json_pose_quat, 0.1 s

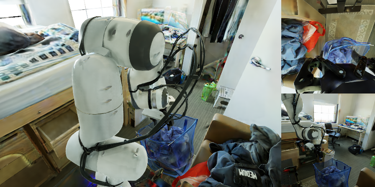R 422 7 835, -1 -18 -98, -1 98 -18, 89. Camera -141 -230 1526, 66 47 -59, 58 -81 0
{"arm": {"position": [0.422, 0.007, 0.835], "rotation": [0.003, 0.003, -0.996, 0.090], "gripper": 0.089}}

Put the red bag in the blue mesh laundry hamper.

{"arm": {"position": [0.438, -0.067, 0.796], "rotation": [-0.003, 0.010, -0.991, 0.132]}}
